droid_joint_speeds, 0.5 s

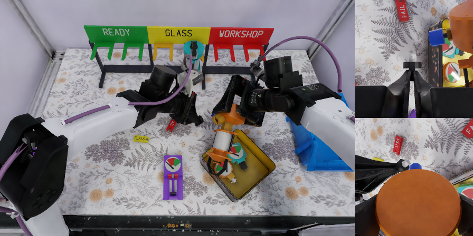R joints 13 90 69 -33 -21 32, 348 -143 159, 46 47 -75, -4 -83 -55, 87. L joints -36 112 78 -6 29 -8, 361 -52 115, 28 -78 -56, -73 -55 41, 7. Camera 14 7 708, 50 0 -87, 1 -100 1

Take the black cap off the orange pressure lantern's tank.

[0.00, 0.00, 0.00, 0.00, 0.00, 0.00, 0.53, -0.01, 0.36, 0.36, -0.02, -0.15, 0.45, 1.00]
